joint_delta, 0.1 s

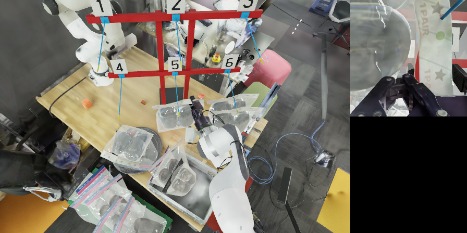R joints -22 8 13 -109 147 146 -66, 774 -82 530, 98 17 4, -4 3 100, 56. Camera 190 140 1439, 49 -12 -86, -22 -98 1

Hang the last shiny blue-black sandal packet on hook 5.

R498483499478502494500499
